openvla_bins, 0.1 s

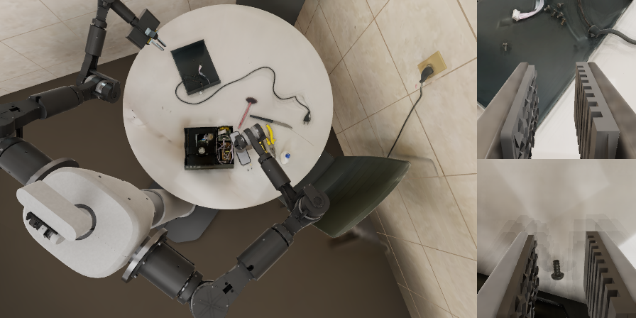R 6 -30 1323, 0 12 99, 38 92 -11, 19. L -345 -507 1269, 61 45 66, -52 85 -9, 15. Camera 1338, 0 -12 -99

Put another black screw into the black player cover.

128 128 130 128 128 128 59 128 128 128 128 128 128 47
